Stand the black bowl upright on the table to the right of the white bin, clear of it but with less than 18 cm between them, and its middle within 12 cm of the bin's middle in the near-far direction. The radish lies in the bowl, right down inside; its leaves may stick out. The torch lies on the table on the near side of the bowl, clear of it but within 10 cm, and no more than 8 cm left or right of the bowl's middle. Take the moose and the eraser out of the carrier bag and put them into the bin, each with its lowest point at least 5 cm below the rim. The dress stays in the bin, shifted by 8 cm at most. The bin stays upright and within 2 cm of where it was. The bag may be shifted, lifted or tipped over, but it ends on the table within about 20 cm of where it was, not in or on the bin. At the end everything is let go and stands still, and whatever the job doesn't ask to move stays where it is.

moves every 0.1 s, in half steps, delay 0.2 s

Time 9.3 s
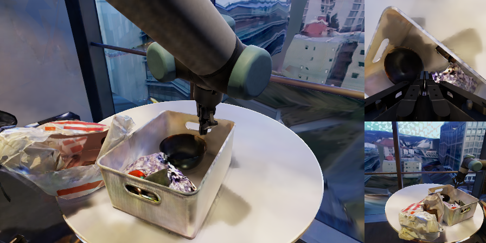C528 R516588390494597523521524405006

R476548510
R477548508
R476548510499500502516
R477550508499500502516
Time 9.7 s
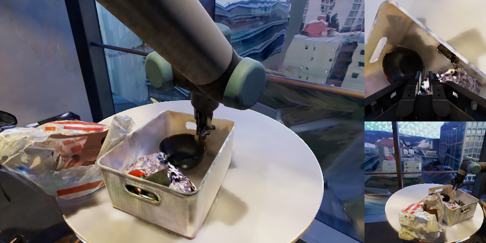C528 R515593392495597524521524405016

R476550510499500502516
R477550508499500502516
R475550509
R475550509
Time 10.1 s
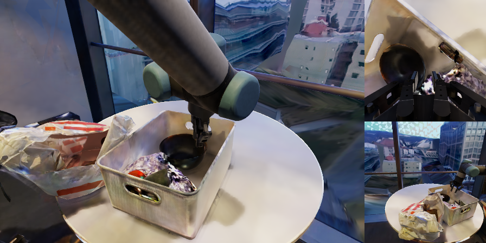C528 R513598393495597524521524405030

R475550507
R477550508500500500510
R479550508500500500510
R479552508500500500510
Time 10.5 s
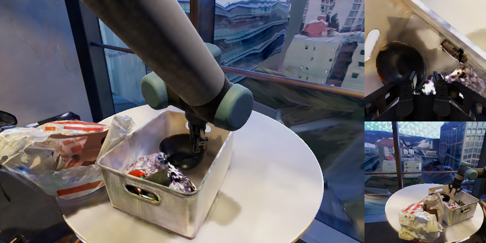C528 R510603395494597524521524405032

R481552509500498500510
R482552507
R482550507
R482548506
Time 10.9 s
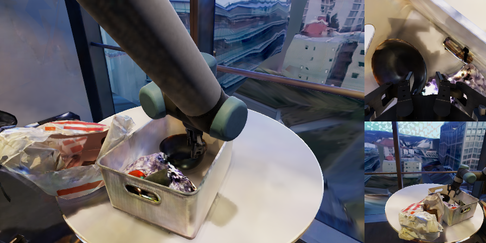C528 R509609396495597524521525405042

R483540504
R485536505
R488534503
R490534504
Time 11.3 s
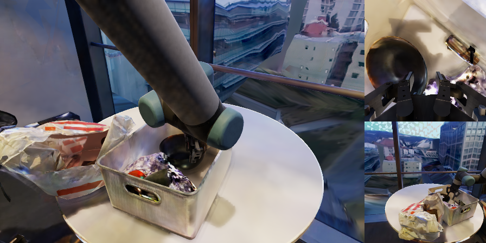C528 R507614397495597524522525406042

R492532503
R492530503
R494528504
R494524504
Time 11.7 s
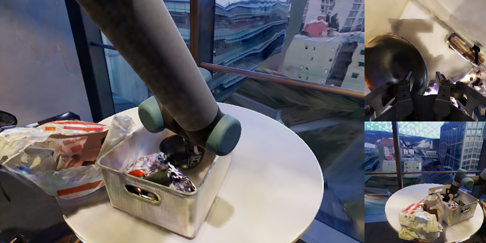C528 R506618398495597524522525406042

R496522505
R496520505
R497518503
R497516503
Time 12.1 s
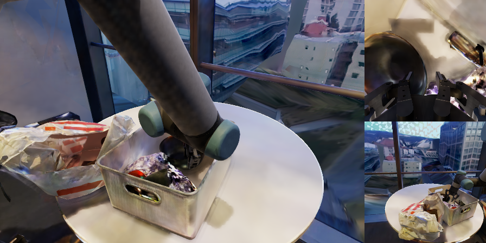C528 R506621398495597524522525406042

R497514503
R497512503
R497510503
R497510503
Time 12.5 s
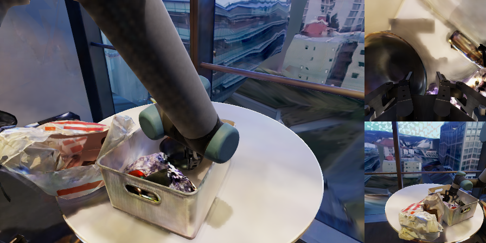C528 R506623399495597524522525406042

R497510503
R497510503
R497510503
R497510501
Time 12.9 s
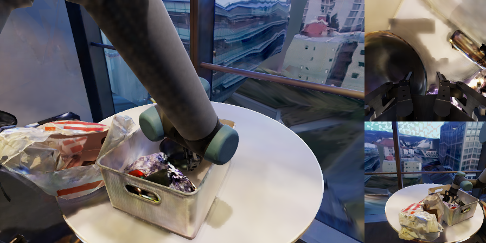C528 R506624399495597524522525406042

R497510501
R497508501
R497508501
R497508503
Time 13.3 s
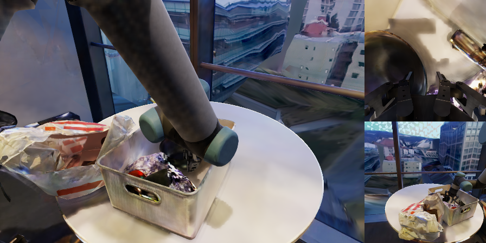C528 R506625399495597524522525406042

R497508503
R497506501
R497504501
hold
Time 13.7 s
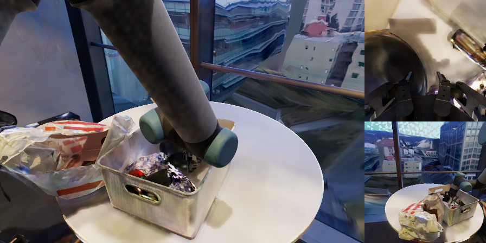C528 R506626399495597524522525406042

hold
hold
R500502500500500500460
R500502500500500500460
R500500500500500500460
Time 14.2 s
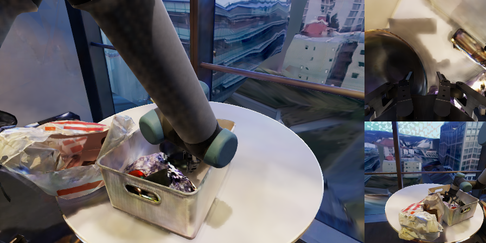C528 R505626399494597524522524406042

hold
R500500500500500500471
R500500500500500500486
hold
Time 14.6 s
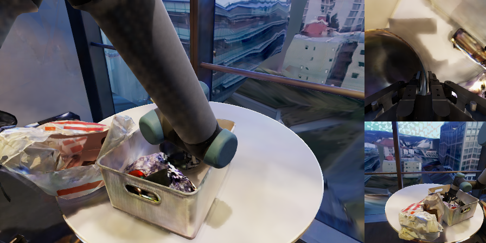C528 R505626400494597524522525406009

R500500500499500502495
R500500500499500502495
hold
hold
hold
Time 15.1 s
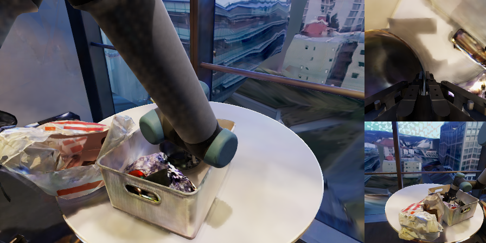C528 R505626400494597524522524406005

hold
R498470488
R498440480
R499396478
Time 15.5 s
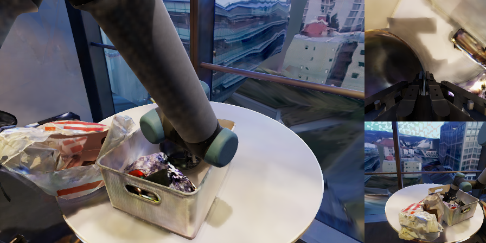C528 R505626400494597524522524405005

R500362478
R515338476
R529326473
R529362478
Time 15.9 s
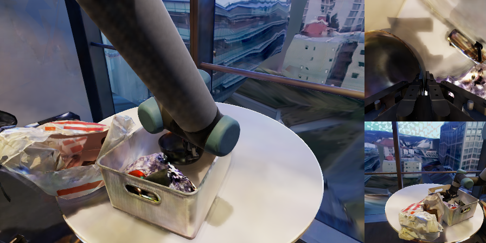C528 R505616398493597523521524405004

R554372464
R577382452
R602384439503500497496
R621382430
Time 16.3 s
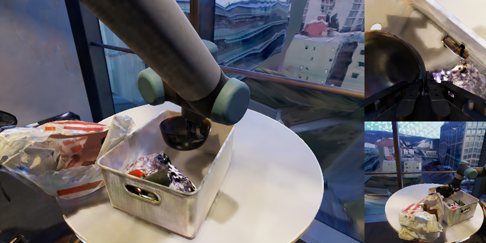C528 R509600394493597523521524405004

R599406442
R604406440505500498496
R608404435
R619398429
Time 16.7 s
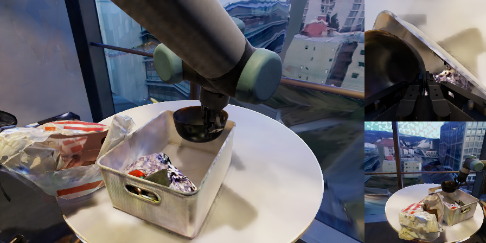C528 R521588387493597523521524405004

R629390422505502498496
R602412439
R605410438
R608406435
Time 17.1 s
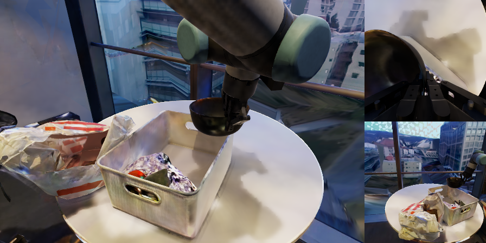C528 R534577379493597525521526406004

R587424448
R564440462
R538460477
R520474489
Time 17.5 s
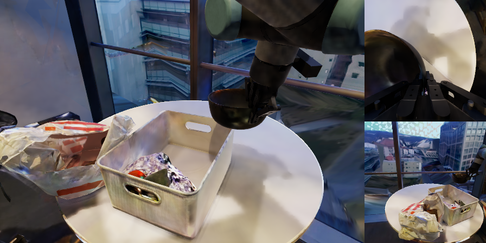C528 R546568372493596525521526406004

R511482494
R505486498
R504488500
R502490501
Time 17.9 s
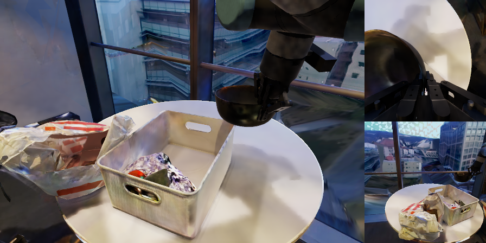C528 R549566370493596526521527406004

R502494501
hold
hold
hold
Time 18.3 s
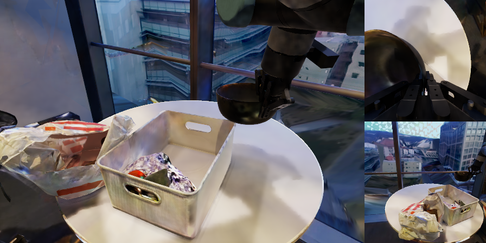C528 R549564369494596526521527406004

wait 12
R512528497502498501496
R546598489
R584692475
R611786454
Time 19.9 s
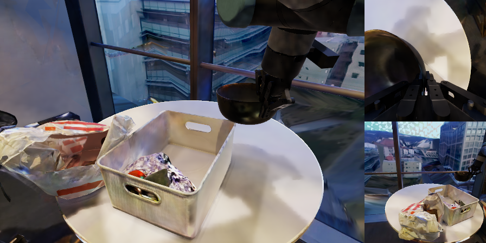C528 R550565369494596526521527406004

R592750457
R563690464
R555712452
R546728443
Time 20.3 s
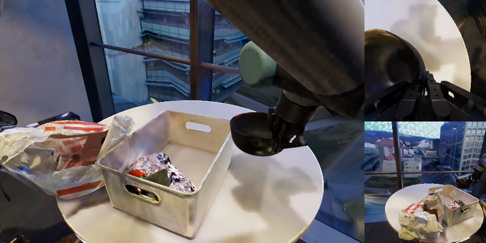C528 R561591366494596527522528406004

R534692451
R524668454
R511610468
R505568478
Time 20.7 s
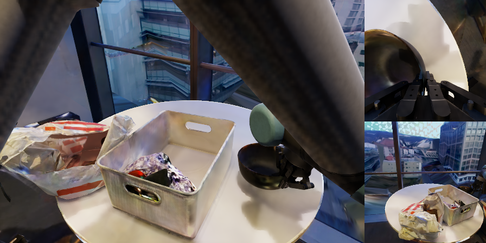C528 R567615361494596527522528406004

R501538487
R499520491
R500510496
R499502497
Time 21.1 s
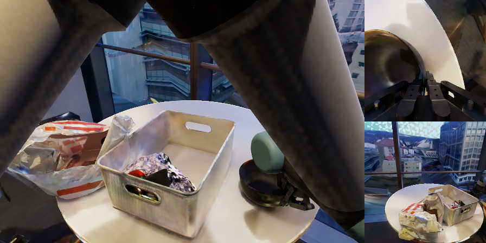C528 R568625358494596527522528406004

R498496499
R499494502
R499492502
R501492503
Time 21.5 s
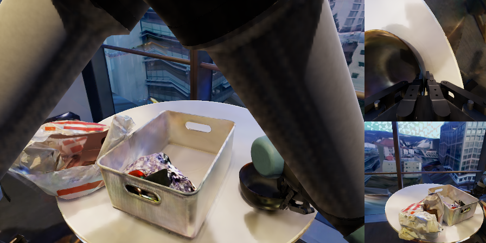C528 R568627357493596527522528406004

R501492503
R501492503
R503492503
R503494503
R501496503
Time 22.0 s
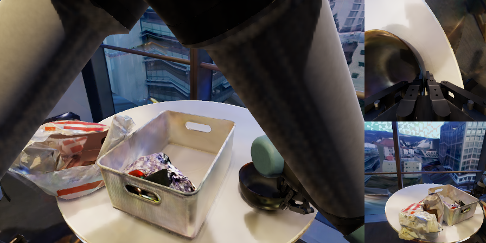C528 R568627357493596527521528406004

hold
hold
hold
hold
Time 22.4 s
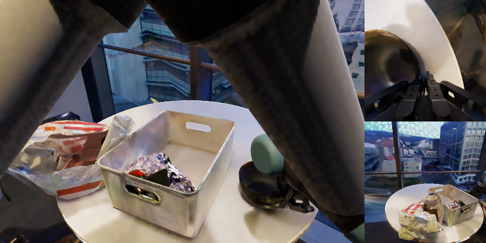C528 R568626357493596527521528406004

R502500501500500500530
R502500501500500500530
R503502499500500500530
R500502500500500500530
R498502499500500500519
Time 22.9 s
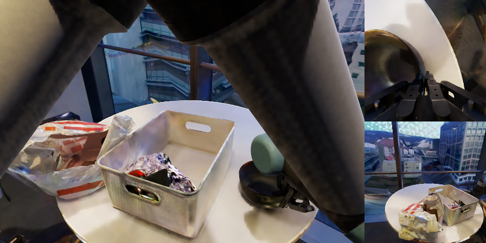C528 R568626358494596527522528406010

hold
hold
R498504499
R498504499
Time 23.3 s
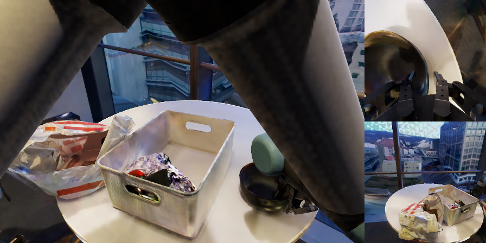C528 R568626358494596527522528406034

R496504498
R496504498
R496504498
hold
R497456488
R497410477
R470382479497486501509
R443366485496474500509
R408368498492458499519
R379374509489448500519
R398404511492456499523
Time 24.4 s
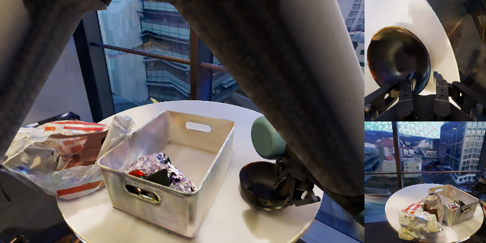C528 R565615356492596526526527407037

R386408517490452498521
R379408518490450498513
R362400522487444499521
R351394524487440499513
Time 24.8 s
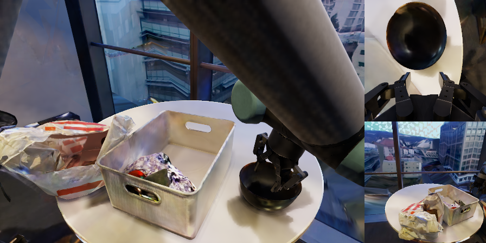C528 R552602357487597520543524413057

R383414520489452500521
R379412518489450500521
R374410520489448500513
R401428514492458499510
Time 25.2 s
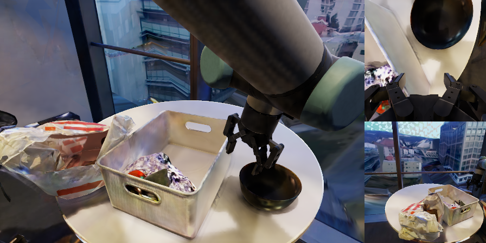C528 R536592360484598512562520424073

R428446511494470498500
R458466506496482498500
R480480502498492499500
R491488501
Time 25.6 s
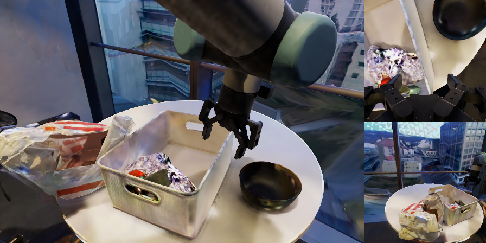C528 R524583362482598506574517435085

R496490500
R498492499
R500494500
hold
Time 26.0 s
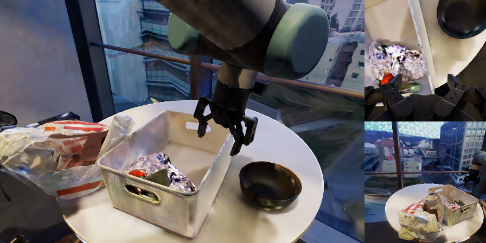C528 R521582362482598504576517437084

hold
hold
hold
hold
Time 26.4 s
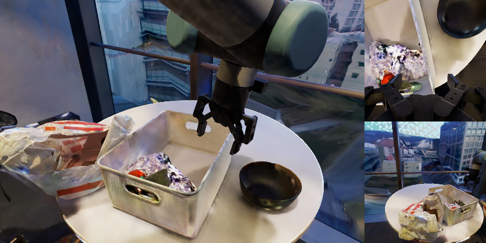C528 R521581362482598504576516437084

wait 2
R473512512500496500500
R398540535497484501500
R301574554496472500500
R312570548495474502500
R249588543491466501500
R306566526493474501500
R280572511494470499500
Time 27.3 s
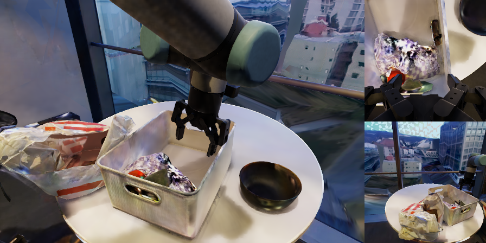C528 R505587367482598502581516443084

R306562500494472499500
R353548494496480500500
R401532493496486500500
R444518494497492501500
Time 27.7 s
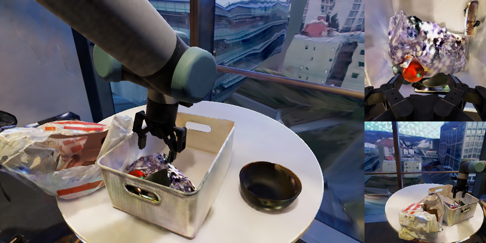C528 R481596370482598497587514453084

R470510494
R484506496
R491504496
R495502496
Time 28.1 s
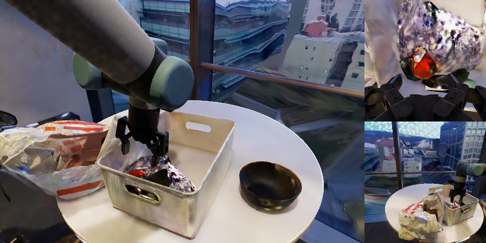C528 R472599370482598495589514457084

R497500497
hold
hold
hold
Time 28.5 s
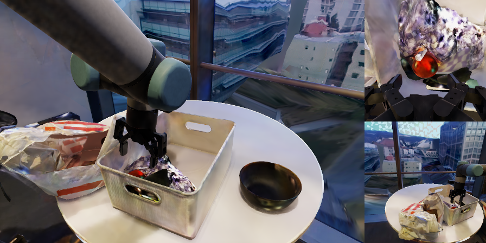C528 R471599369482598495589514457084

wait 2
R499528502
R491584501
R480640496
R473654493
R475626492
R480586491
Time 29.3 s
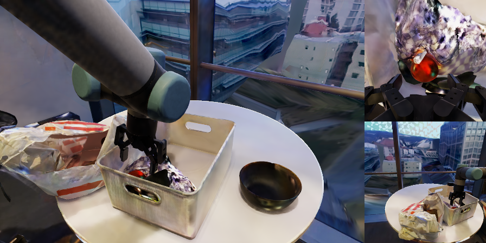C528 R470606369482598495589514457084

R487550495
R491528496
R494516499
R496510500
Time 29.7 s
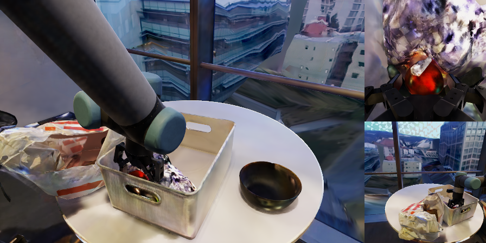C528 R468618368482598495589514457084

R496506500
R498504499
hold
hold
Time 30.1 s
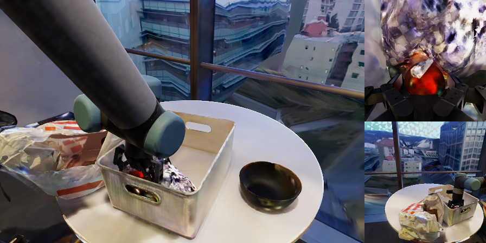C528 R467619368482598495589514457084

hold
hold
hold
hold
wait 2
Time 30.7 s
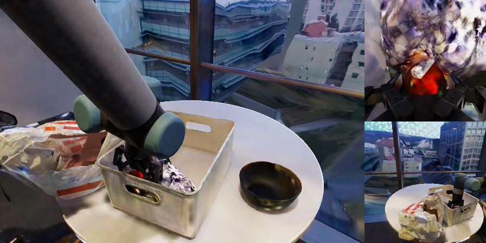C528 R467620368482598495589514457084

hold
hold
hold
hold
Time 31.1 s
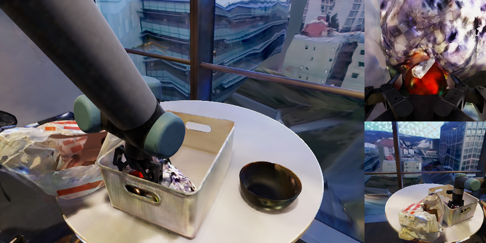C528 R467620368482598495589514457084

hold
hold
hold
hold
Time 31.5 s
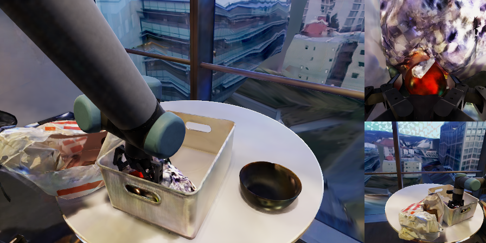C528 R467620368482598495589514457084

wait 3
R499500502500502500460
R499500502500502500460
R499500502500502500460
hold
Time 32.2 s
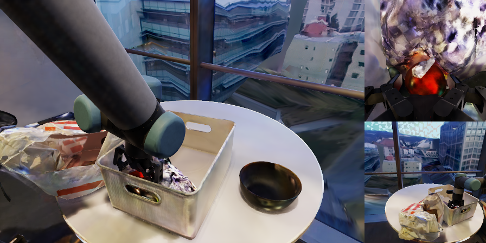C528 R467620368482598495589514457084

R500500500501500498460
R500500500500500500460
R500500500500500500460
R498500499500500500460
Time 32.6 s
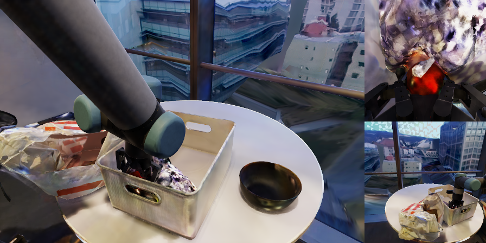C528 R467620368482598495589514456053

R498500499500500500460
hold
hold
hold
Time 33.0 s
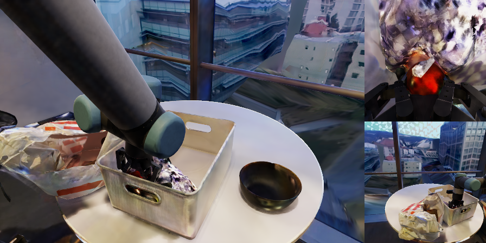C528 R468620368482598495589514456053

hold
R507472505
R517446512
R536408513498500499490
R556380517
R592370513493498495490
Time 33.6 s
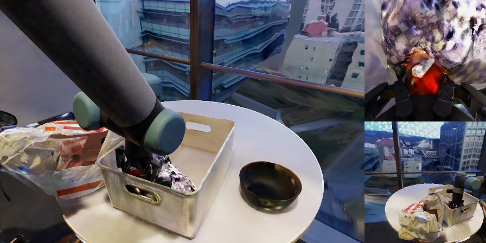C528 R468617369482598495589514456053

R622368510491498492490
R605400508491498492490
R620404505489498491490
R630404505487500490490
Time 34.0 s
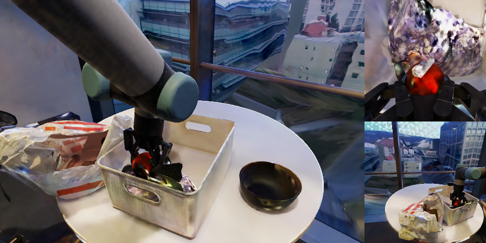C528 R476603370483598493589512456053

R648398504485500489490
R622418504489500491490
R629414503488500493490
R636412503486498492490
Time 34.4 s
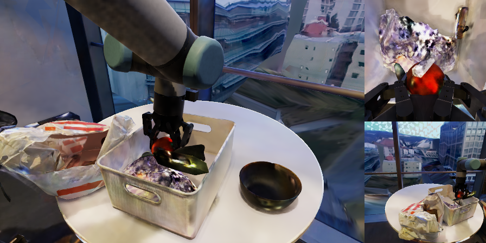C528 R491592371487598487590506456053

R651404503484498491490
R621424501488498493490
R630420501488498493490
R634416501486500492490
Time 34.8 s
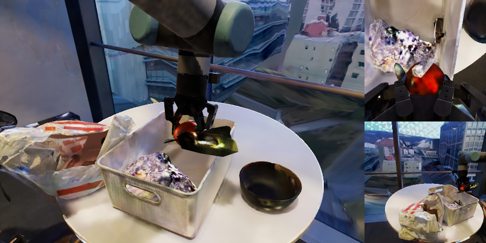C528 R506581372491598482590500457053

R649408502484500491490
R621426501488500493490
R629422503488500493490
R636418501486498492490
